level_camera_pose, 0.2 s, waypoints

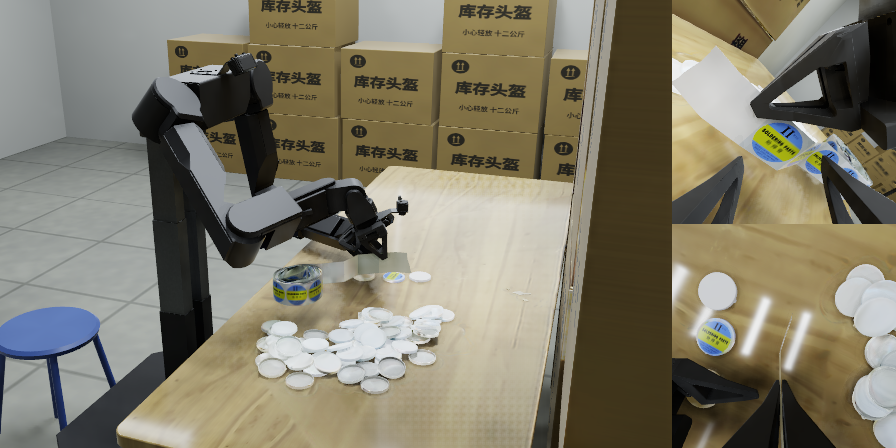R 111 684 1663, 43 90 4, 9 1 -100, 1. L 72 703 1695, 8 -1 -100, -70 -71 -5, 61. Camera 792, 0 34 94, 100 0 0
R528671666543590504509501400001 L518676674508499400430429495061

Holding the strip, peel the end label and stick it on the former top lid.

R528671666543590504509501400000 L518676674508500400430429494060
